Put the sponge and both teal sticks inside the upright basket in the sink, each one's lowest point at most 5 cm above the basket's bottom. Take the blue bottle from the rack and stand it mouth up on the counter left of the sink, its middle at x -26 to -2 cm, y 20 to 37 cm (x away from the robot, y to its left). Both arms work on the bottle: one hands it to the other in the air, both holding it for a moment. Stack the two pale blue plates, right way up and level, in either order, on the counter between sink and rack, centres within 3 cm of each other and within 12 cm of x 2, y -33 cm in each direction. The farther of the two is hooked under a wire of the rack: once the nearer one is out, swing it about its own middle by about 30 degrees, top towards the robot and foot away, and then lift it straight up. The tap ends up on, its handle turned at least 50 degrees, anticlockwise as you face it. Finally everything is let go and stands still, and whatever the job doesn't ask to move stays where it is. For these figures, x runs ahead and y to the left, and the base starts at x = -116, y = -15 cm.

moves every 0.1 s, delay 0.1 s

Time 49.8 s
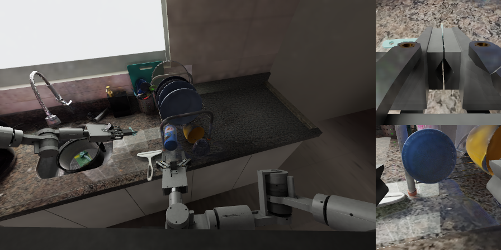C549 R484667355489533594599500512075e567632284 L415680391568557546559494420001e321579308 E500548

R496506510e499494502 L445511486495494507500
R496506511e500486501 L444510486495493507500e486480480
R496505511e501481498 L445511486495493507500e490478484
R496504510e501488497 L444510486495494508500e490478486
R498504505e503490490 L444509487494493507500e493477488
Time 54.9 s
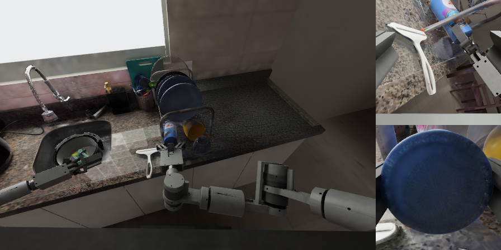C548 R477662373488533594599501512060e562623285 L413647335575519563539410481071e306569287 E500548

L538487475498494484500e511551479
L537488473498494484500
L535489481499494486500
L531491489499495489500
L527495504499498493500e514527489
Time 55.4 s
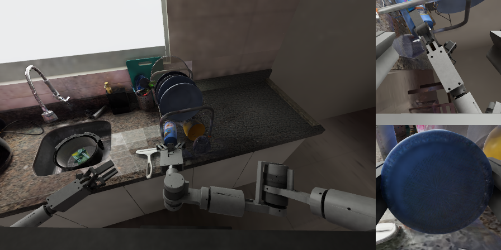C548 R477662373488533594599501512060e562623285 L433641324571501571515402486071e313592280 E500548

L525499517e510516495
L513499513
L504500503
hold
hold
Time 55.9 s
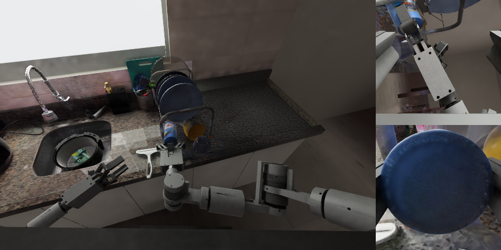C548 R477662373488533594599501512060e562623285 L439640328570499571512402487071e317598278 E500548

R503495490
R505490480
R508488474499499499490
R511486471499497499490e518515483
R516483469498493500490e533520483
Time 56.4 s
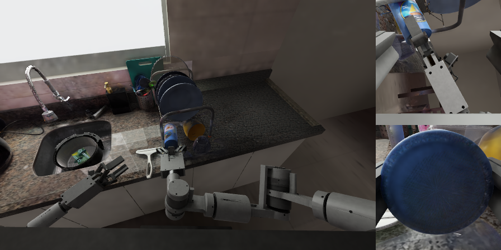C548 R480656362486534593599500515060e569627282 L439640328570499571512402487071e317598278 E500548

R521482467497490500490
R525484469497487500490
R527486472498484500490
R527488474501483500490e567513497
R525490476502483501490e569508493
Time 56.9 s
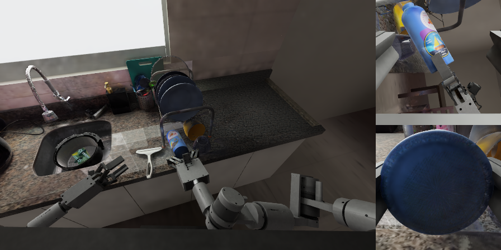C548 R490647348465536586593500537059e592635280 L439640328570499571512402487071e317598278 E500548

R514493478504483503490
R507497483506484504490
R490498489507484507490e543498494
R478500495508486508490e527501485
R473501495508487509490
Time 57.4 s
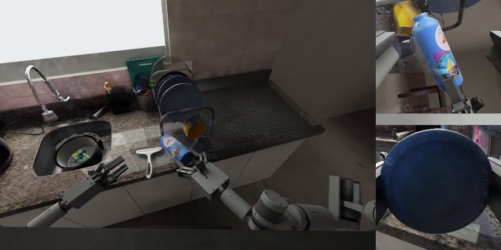C548 R490644337435522573575503566059e620636278 L439640328570499571512402487071e317598278 E500548

R470501496509487509490
R468500497510487509490e499505482
R469501497509487509490e491508470
R469501495509487510490
R468501495510487509490
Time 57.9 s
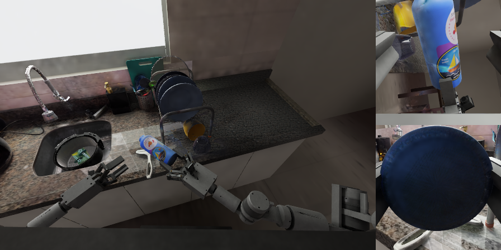C548 R475643336419499558558505581060e620637273 L439640328570499571512402487071e317598278 E500548

R470502495510488507490
R472499495511488507490e478487551
R484494498508494503490e486493524
R496497499504499500490
hold
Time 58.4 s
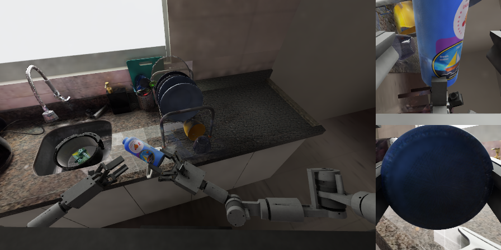C548 R463644334411484543544500590060e612634286 L439640328570499571512402487071e317598278 E500548

hold
hold
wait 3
L509500514501499501500
L517502527501499502500
L520500527
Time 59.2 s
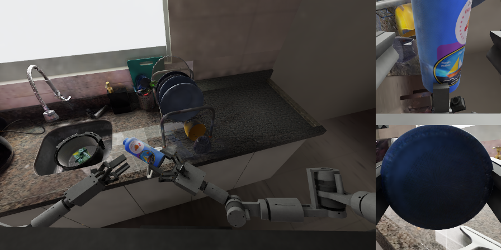C548 R464644335412484544544500590060e612634286 L442641334570500572514402486071e319600280 E500548

L520499523e510512502
L519500521e510512499
L517500520
L511499511
L504499503
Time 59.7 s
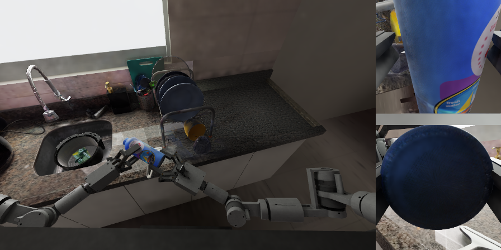C548 R464644335412484544544500590060e612634286 L452641344570500572514402486071e324604283 E500548

L500500500500500501495
L500499500500500501495
L500500500500500500495
L500500500500500500489
L500500500500500500489
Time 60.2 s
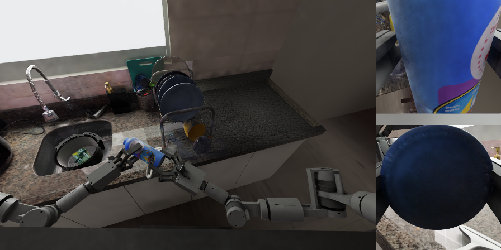C548 R464644335412484544544500590060e612634286 L451641344570500572515402486065e324605283 E500548

L500500500500500500489
L500499500500500500489
L500500500500500500489
L500500500500500500495
L500500500500500500495
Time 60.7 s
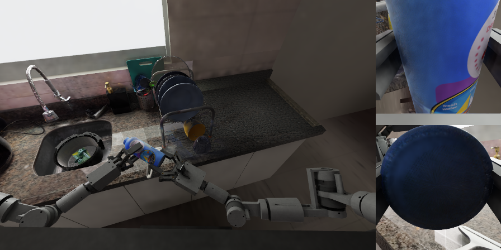C548 R464644335412484544544501590060e612634286 L451641344570500572515402486060e324605283 E500548

L500500500500500500495
L500500500500500500505
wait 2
R500500500500500500515
R500500500500500500515
R500499500500500500513
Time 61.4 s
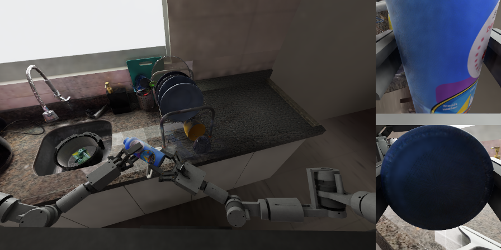C548 R464644335412483544544501590065e612634286 L451641344570500572515402486060e324605283 E500548

hold
hold
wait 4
R518504492
R535507483
R534505483499502498500 L480502499501498505500
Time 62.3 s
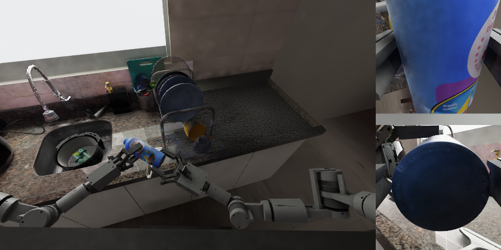C548 R468644332412482543544500590072e615634283 L451641344570500572515402486060e323604283 E500548

R527499487498504496500e528508452 L461505497502496510500
R515493491495506494500e512513425 L449507496502496513500e470472475
R506489495494508492500 L445508497503496514500e469468472
R504486496492509494500 L443509496502495514500
R504486496491509494500 L443509495502495515500
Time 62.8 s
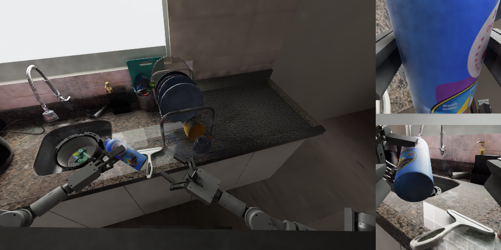C548 R476639327416496554554498584072e614635243 L426645342563512577538409483060e311590274 E500548

R505488497491510493500e405456389 L443508496503495515500
R503489496492510492500e431456434 L444507496503495514500e482469481
R503486498495509492500 L443507496503495514500e484469479
R502486497496508492500 L443508494502495514500
R501491498500504494500 L444507494502495514500
